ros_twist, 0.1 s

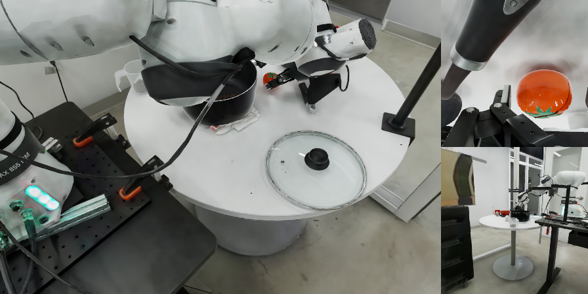R 712 -58 31, 6 68 -73, -100 9 1, 76. Camera 59 -467 582, 45 47 -76, 69 -72 -4

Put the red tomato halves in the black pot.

twist: {linear: {x: 0.002, y: 0.023, z: -0.027}, angular: {x: 0.00, y: 0.00, z: 0.00}}
gripper: {position: 0.076}
